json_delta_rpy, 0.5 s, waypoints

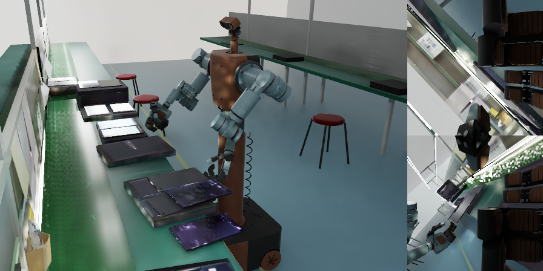R 412 -155 176, 17 98 0, -25 4 97, 43, tips -74 -72 109, -81 -127 117, -57 -135 114, -14 -82 62, 5 -92 52. L 278 275 52, 91 -31 29, 38 29 -88, 43, tips -74 77 106, -78 130 113, -55 141 112, -12 83 62, 8 92 53. Base. Camera 981 1874 858, -37 -86 -34, -92 39 0

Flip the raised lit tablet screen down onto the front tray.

{"right": {"position": {"x": -0.2, "y": 0.3, "z": 0.1}, "grip": 0.30, "thumb": {"thumb_x": -0.1, "thumb_y": -0.7, "thumb_z": -0.5}, "index": {"index_x": -0.4, "index_y": -0.9, "index_z": 0.2}, "middle": {"middle_x": 0.7, "middle_y": 1.5, "middle_z": -0.4}, "ring": {"ring_x": 0.0, "ring_y": 0.2, "ring_z": -0.4}, "little": {"little_x": 0.0, "little_y": -0.3, "little_z": 0.7}}, "left": {"position": {"x": 63.9, "y": -7.2, "z": 5.6}, "grip": 0.30, "thumb": {"thumb_x": -0.1, "thumb_y": 0.9, "thumb_z": -0.7}, "index": {"index_x": 2.3, "index_y": -5.5, "index_z": -1.5}, "middle": {"middle_x": 0.2, "middle_y": -0.4, "middle_z": -0.1}, "ring": {"ring_x": 0.0, "ring_y": 0.0, "ring_z": -0.1}, "little": {"little_x": 0.0, "little_y": 0.1, "little_z": 0.2}}, "base": {"forward": 0.0, "left": 0.0, "turn_left": -0.1}}
